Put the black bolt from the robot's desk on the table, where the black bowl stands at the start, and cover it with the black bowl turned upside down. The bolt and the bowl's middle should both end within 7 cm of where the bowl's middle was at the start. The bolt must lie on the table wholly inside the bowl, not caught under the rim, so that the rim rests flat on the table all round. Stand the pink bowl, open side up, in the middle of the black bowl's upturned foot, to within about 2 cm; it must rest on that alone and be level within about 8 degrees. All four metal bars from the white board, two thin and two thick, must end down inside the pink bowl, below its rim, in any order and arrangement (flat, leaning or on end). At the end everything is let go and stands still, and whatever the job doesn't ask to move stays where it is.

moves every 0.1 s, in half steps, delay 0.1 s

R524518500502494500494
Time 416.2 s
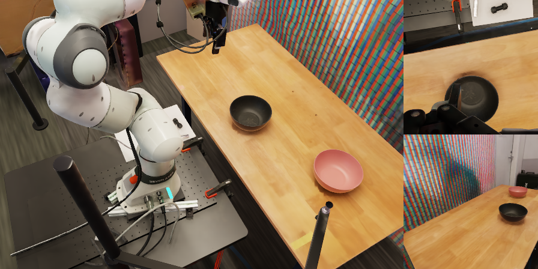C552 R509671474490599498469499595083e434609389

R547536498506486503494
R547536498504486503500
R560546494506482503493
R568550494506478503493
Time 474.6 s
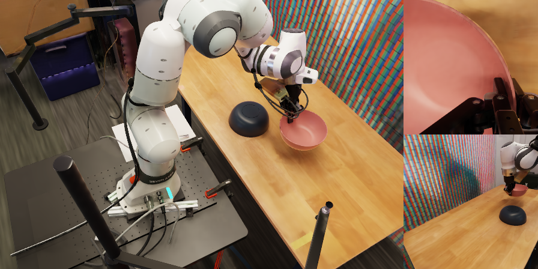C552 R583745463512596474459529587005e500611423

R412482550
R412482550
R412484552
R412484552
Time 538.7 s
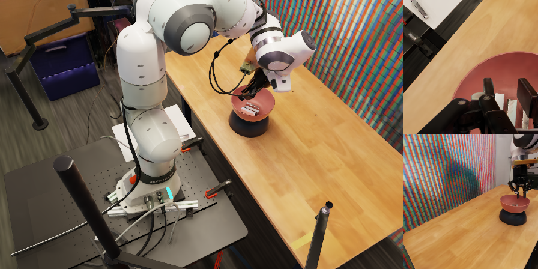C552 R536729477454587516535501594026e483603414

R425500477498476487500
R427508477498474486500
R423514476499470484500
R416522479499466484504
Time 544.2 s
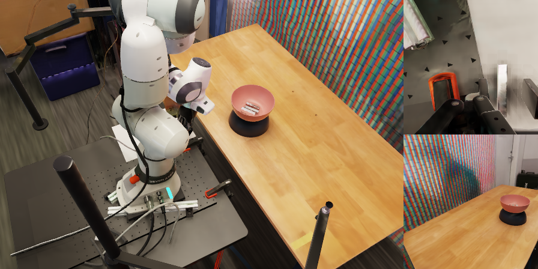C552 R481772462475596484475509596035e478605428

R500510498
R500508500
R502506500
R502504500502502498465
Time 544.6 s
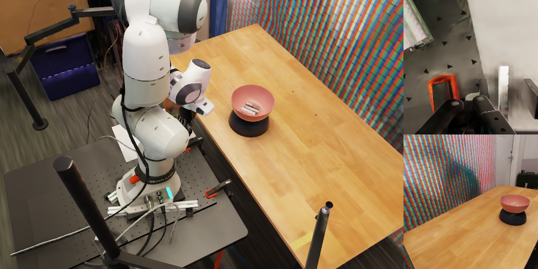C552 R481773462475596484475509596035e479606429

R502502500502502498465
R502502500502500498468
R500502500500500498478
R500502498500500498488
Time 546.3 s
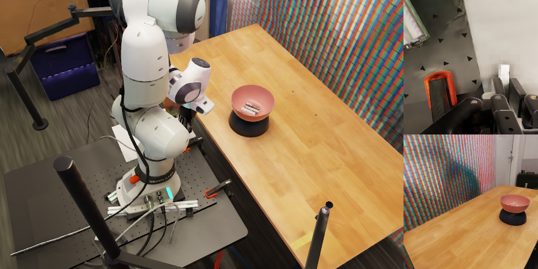C552 R481771463476596486475508597009e476605426

R507418495
R509408495
R508424491
R506446489
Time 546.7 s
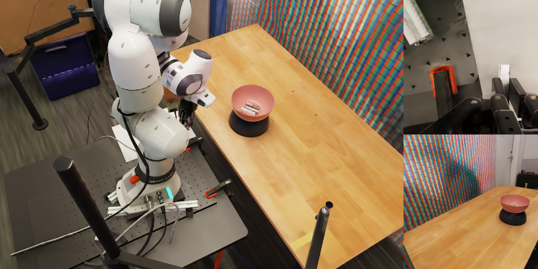C552 R482761465476596486474508596009e468602418

R505468485
R501482482
R499488484
R498488486
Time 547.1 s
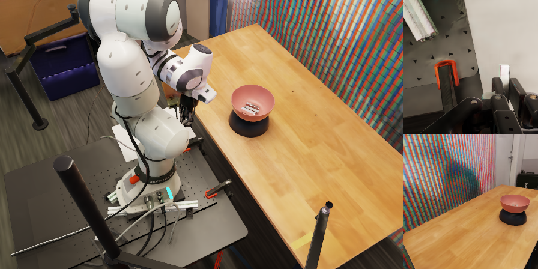C552 R483759464477596486474508596009e463601412

R500490490
R501490494
R503494496
R502498498
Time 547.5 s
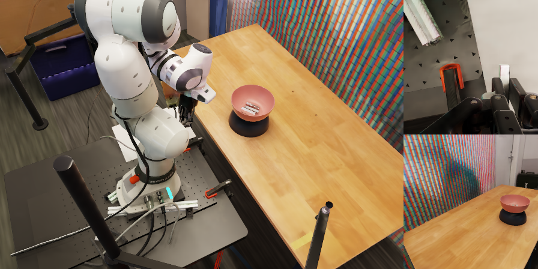C552 R482757463477596486475508597009e462601411

hold
hold
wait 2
R515472505
R529442507
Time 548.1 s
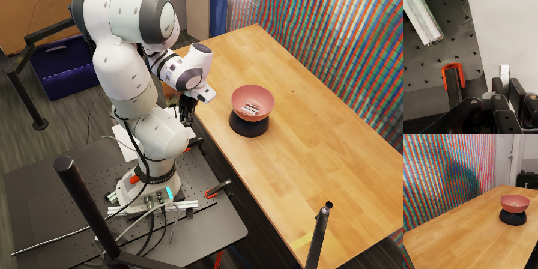C552 R482757463477596486476509597009e460601408

R562410517
R593388526
R618384531
R631388531
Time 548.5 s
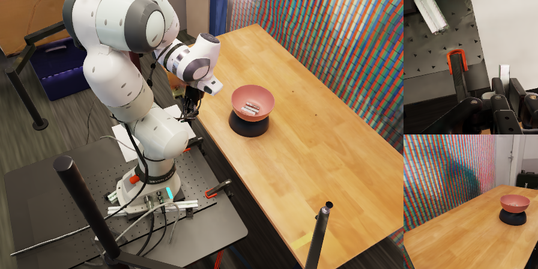C552 R492744465476596486477509597009e457601403

R623410528
R611432526
R599448525497494504492
R575468521497494504492
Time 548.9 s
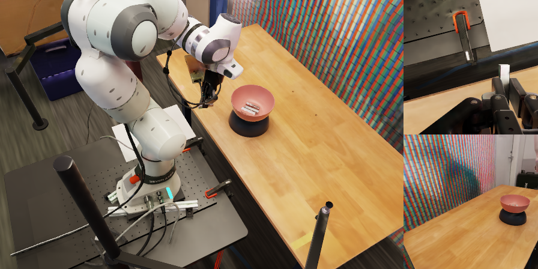C552 R508731468478597487478508597009e456601402

R577476524497494504492
R585478525497494504492
R595476527497494504492
R581482524497494504492
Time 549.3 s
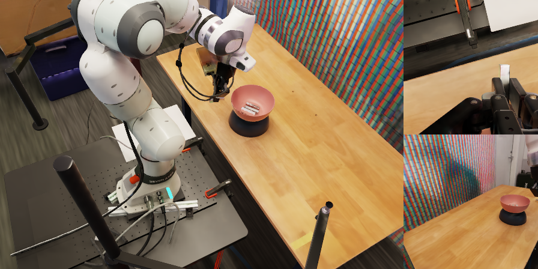C552 R518726471478597487478508597009e460601405

R587490525497494506492
R593498526497494504492
R605500528497492504492
R587504525497492504492
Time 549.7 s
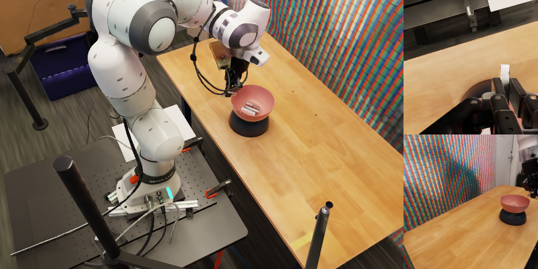C552 R529723473478597487479508597009e467601409

R587520525497494506492
R589536528497494506492
R596550529497494504492
R589568528497492504492
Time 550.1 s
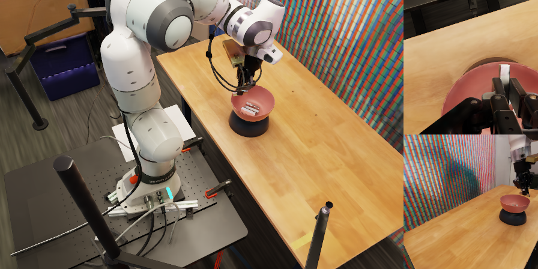C552 R540724476477596487479508597009e477602414

R575580525499492504492
R561582523500492502492
R545566520500494500492
R536558516500494500492
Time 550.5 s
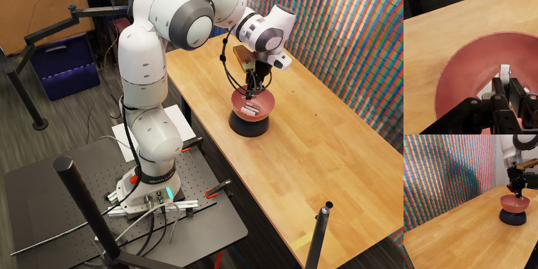C552 R547733477475596485478509597009e486605420

R530550515500494498492
R528546513502494498492
R524544512502494498492
R525540510502494498492
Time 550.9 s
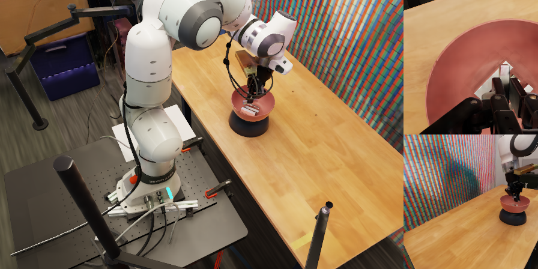C552 R548738478475596485478509597009e490607422

R523534510500494498492
R521532510500494498492
R521532510502494498492
R521536510
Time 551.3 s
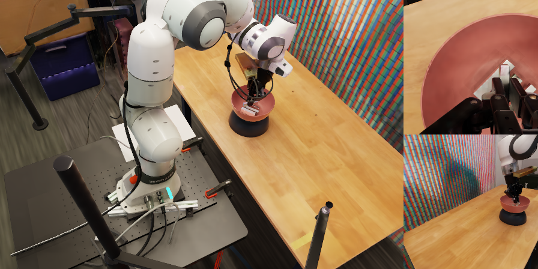C552 R549740478475596485478509597009e492607423

R519534509
R519530509
R517524507
R517520507500494498492
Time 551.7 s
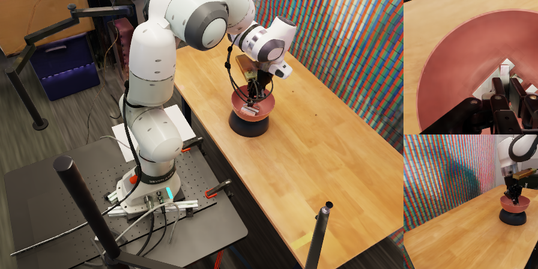C552 R549742478475596485478509597009e493608424

R517518507500494498492
R517518507500494498492
R515518509
R511514508
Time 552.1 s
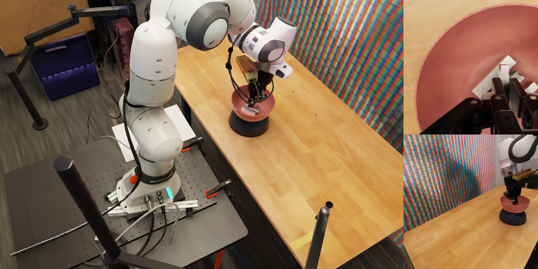C552 R550744479476596485476509597009e494609424

R505508505
hold
hold
R498494500
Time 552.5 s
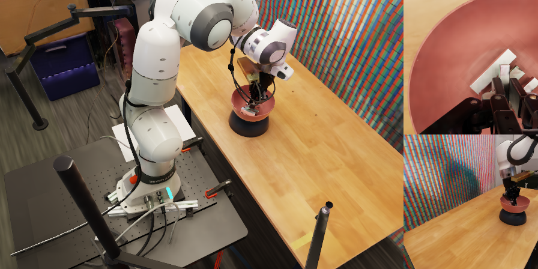C552 R551745479476596485475509596009e496610425

R498496500
R496496497
R496496497
R496496497
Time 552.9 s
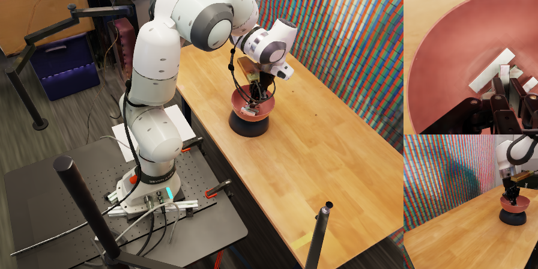C552 R551745480476596485475509596009e496609425

R496496497
R496496497
R496496497
R496496497
R496498497
R497498495
R497500495
R495500495
R497500495
R496500497
hold
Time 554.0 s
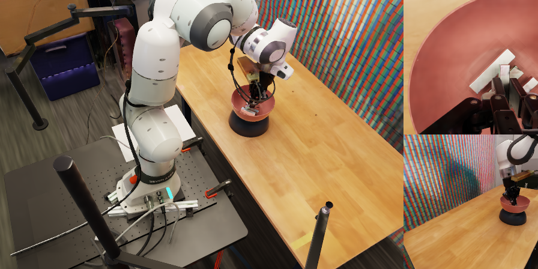C552 R551745479476596485475509596009e496609425

hold
hold
R500500500500500500514
R500500500500500500509
R500500500500500500509
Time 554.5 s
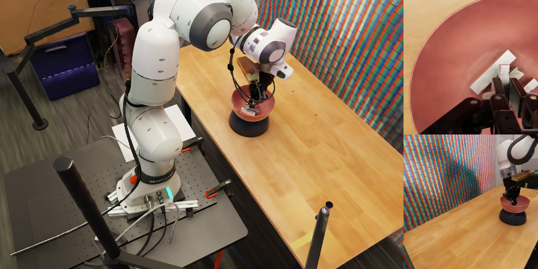C552 R551745479476596485475509596010e495609425

R500500500500500500507
hold
hold
hold
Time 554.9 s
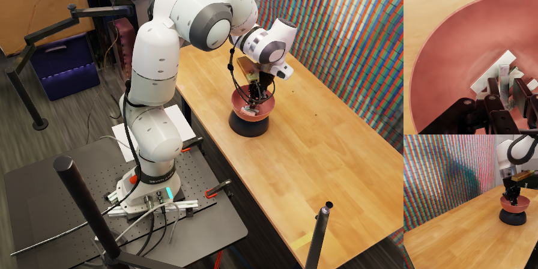C552 R551745479476596485475509596018e495609425

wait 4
R500474500
R500448500
R502412502
R503384505
R505368507502502498528
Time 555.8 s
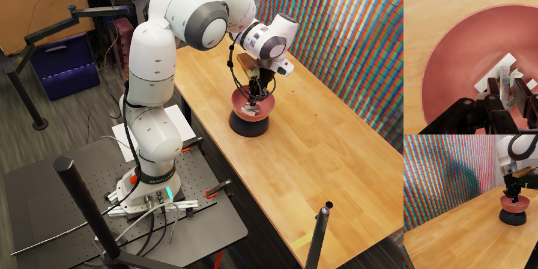C552 R551736478476596483475510596018e491607422

R504362511504502501528
R502372511504502501540
R500386514506502503540
R499410516506502503540
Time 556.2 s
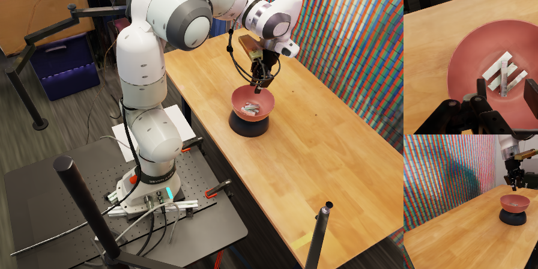C552 R551716477478596482475512596048e483604417

R499428518505502505535
R501458518507502505526
R501480520507502507516
R501494520507502507507
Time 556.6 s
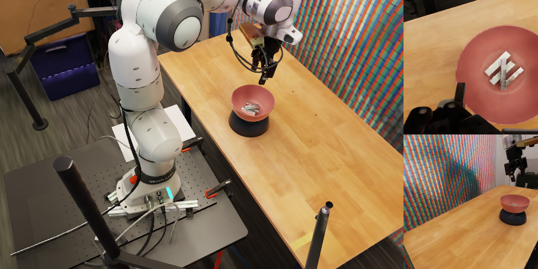C552 R551707477479596483475512596084e479602415

R501500520507500507500
R502500521507500505500
R502500523507500505500
R503500519505500505500
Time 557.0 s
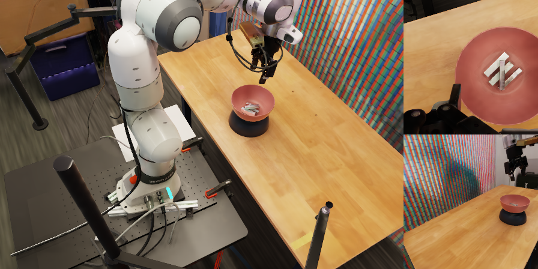C552 R550707478478596484476511596083e479603415

R505502515
R505504509
R503504505
hold
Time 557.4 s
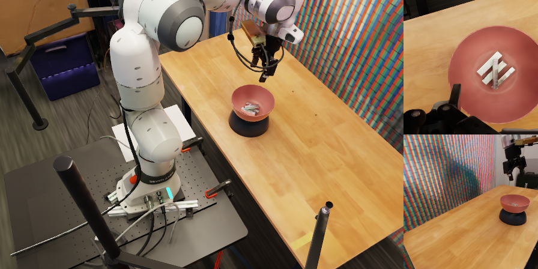C552 R551707479476596485475509597083e480603416

hold
hold
R498496498
hold
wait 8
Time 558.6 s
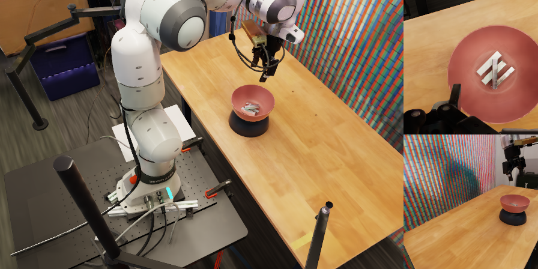C552 R551707480476596485475509597083e481603416

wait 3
R498504498
R498504498
R498504498
hold
hold
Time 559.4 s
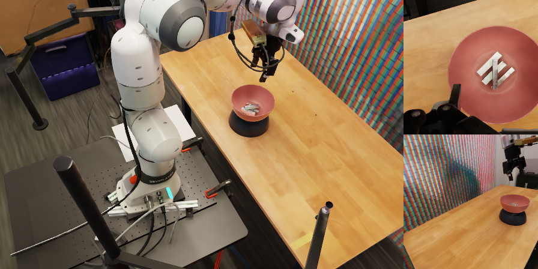C552 R551707479476596485475509597083e481603416

hold
hold
hold
hold
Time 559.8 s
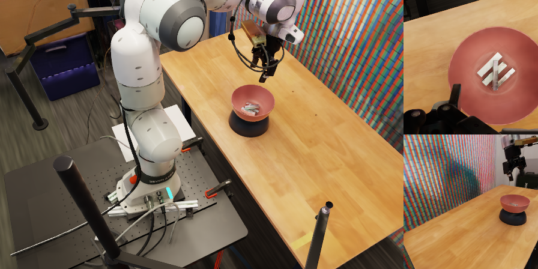C552 R551707479476596485475509597083e481603416

hold
hold
hold
hold
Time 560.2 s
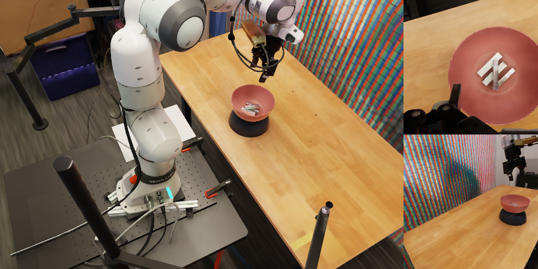C552 R551707479476596485475509597083e480603416

done
